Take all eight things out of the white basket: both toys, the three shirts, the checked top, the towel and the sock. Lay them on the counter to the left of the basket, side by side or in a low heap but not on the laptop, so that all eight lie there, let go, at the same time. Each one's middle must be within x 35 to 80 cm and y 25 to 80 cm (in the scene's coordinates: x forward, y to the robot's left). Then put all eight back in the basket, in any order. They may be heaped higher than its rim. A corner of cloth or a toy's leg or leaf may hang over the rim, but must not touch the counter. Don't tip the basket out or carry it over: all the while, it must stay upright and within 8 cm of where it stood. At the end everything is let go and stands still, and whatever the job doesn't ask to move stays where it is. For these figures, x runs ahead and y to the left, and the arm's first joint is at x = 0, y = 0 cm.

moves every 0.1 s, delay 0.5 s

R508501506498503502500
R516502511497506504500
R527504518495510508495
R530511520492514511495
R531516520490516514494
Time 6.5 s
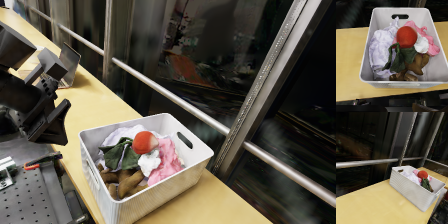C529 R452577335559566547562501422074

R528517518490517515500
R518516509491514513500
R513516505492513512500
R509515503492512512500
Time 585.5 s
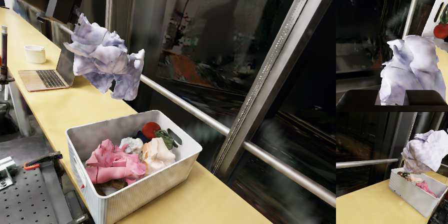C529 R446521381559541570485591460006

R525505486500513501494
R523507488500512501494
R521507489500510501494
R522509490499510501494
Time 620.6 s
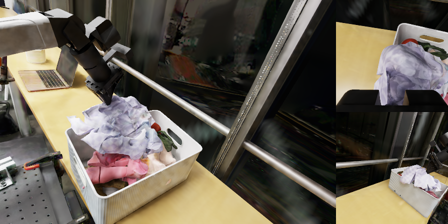C529 R467576378536579549581499442006

hold
hold
hold
hold
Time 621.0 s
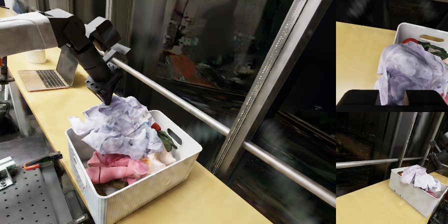C529 R467576378536579549581499442006

hold
hold
hold
hold
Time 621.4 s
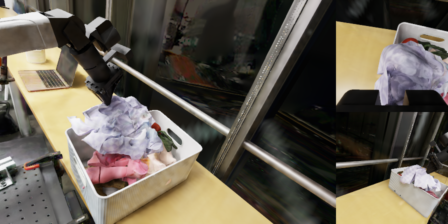C529 R467576378536579549581500442006

hold
hold
hold
hold
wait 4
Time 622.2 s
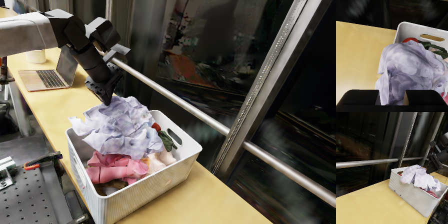C529 R467576377536580549581500442006

hold
hold
hold
R506503495500500501495
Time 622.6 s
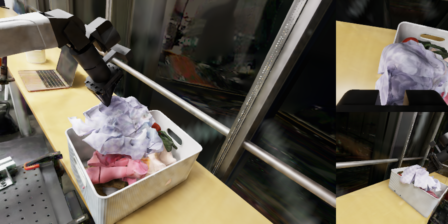C529 R467576377536580549581500442006

R510506491
R511507490499500501495
R510510490
R507511489
R507513489497499501495
R505512489497499502495
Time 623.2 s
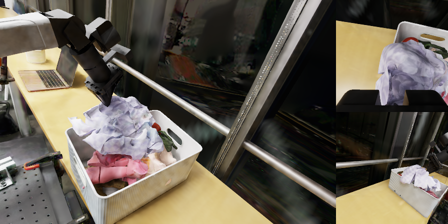C529 R467576377536580549581500442006

R505513489496499502495
R505515488496500502495
R505517487495500503495
R504518486495500503495
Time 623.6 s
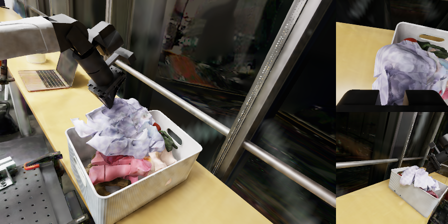C529 R469578377535579550581501442006

R503517487495500503495
R505514488495501502495
R512495493499501496522
R516486496502501493522
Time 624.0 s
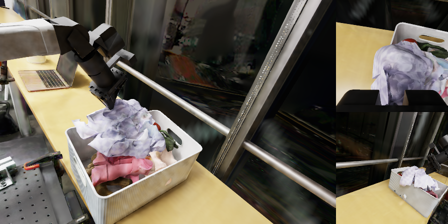C529 R470579376535578552582501443006

R516486497503501493519
R519484499503502491500
R518484499503502491500
R517485500503502492500
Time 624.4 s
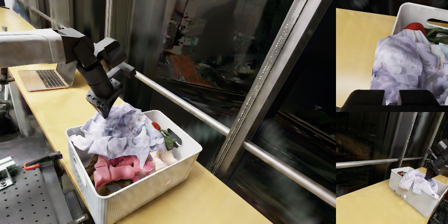C529 R467587374527585546582505443003

R516486500503502492524
R513488501503502493524
R511490501503501494514
R504492501502501497500
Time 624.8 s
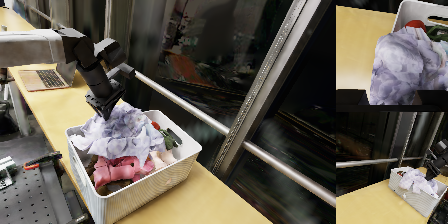C529 R467587373526585546583505444022

R497493504
R494494504
R493495504
R493495504
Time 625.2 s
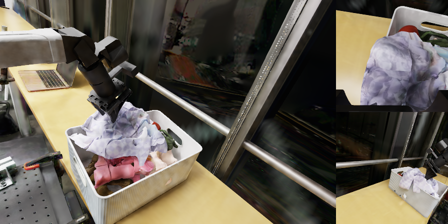C529 R472585372532583546581501442047

R494495503
R495495502
R495495502
R496495502
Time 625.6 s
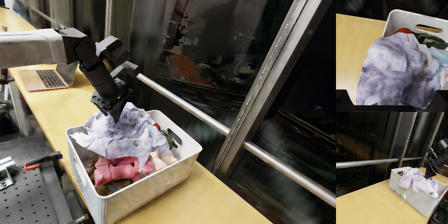C529 R473585372534582546581499441046

R496495502
R496495501
R497495501
R497496501
R497497501
R497498500
R498498500
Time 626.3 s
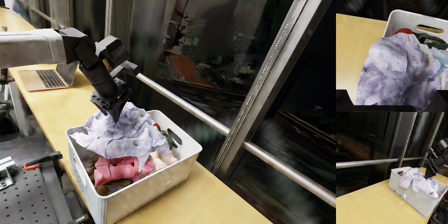C529 R472585372534582546581499442046

R498499500
hold
hold
hold
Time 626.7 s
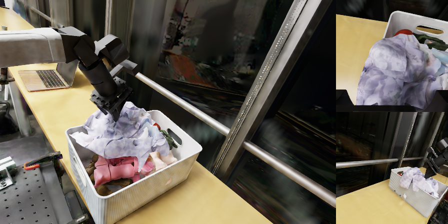C529 R472584373534582546581500442046

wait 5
R498490497502499500500
R496480494503499499500
R491465490504499497505
R489454487506500496505
R475453490505499496508
R462458494504498498505
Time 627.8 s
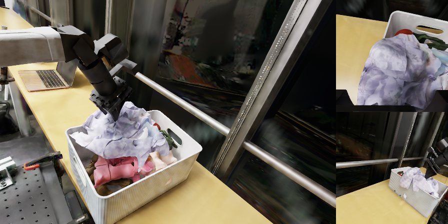C529 R472584372534582546581500441046

R453477501500497501508
R452492507498496503500
R459504508496498504500
R463511506494499504500
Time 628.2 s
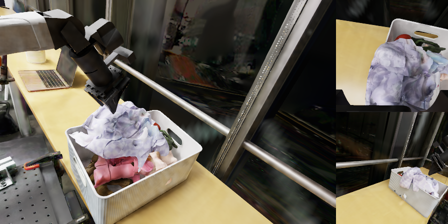C529 R469573370536579550581500442052

R464513505493500504500
R465512505493500503500
R463509505494499502508
R463508505494499502508
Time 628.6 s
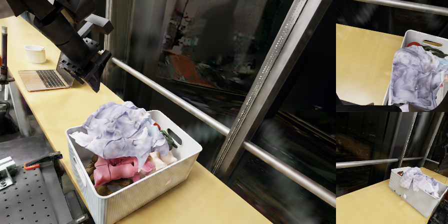C529 R452559373534574558586501448060

R465507504494499502505
R467507505494499501500
R472506504495500501500
R478504504496500500500
